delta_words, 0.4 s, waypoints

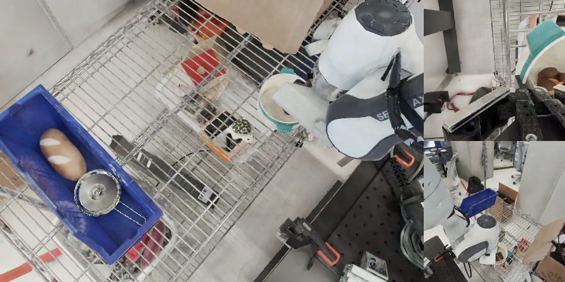R 212 704 321, -3 100 4, -72 -5 69, 3. Camera 748, 0 94 35, 100 0 0

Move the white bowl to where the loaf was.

R up 1 near 1 tipaway 0 open 25
